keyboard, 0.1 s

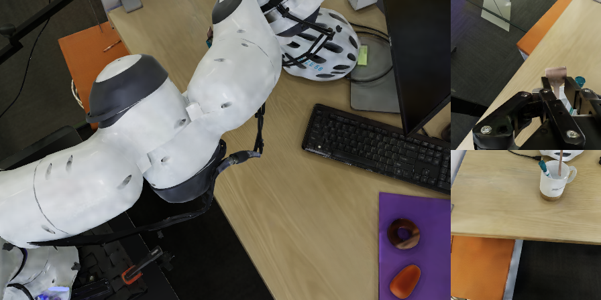R -24 935 668, -67 74 9, 36 22 90, 24. Camera 1167, 0 93 37, 100 0 0

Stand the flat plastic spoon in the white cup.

> f7 x24
